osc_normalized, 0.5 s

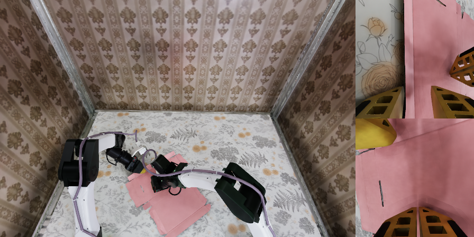R 268 119 15, 15 49 -86, 45 -81 -38, 0. L 339 190 23, -17 -71 -69, -63 -46 62, 26. Camera -81 7 856, 67 2 -74, 3 -100 0

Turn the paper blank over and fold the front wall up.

[0.002, 0.002, 0.001, 0.000, 0.000, -0.008, 1.00, -0.004, -0.006, -0.004, 0.000, 0.000, 0.000, 0.43]
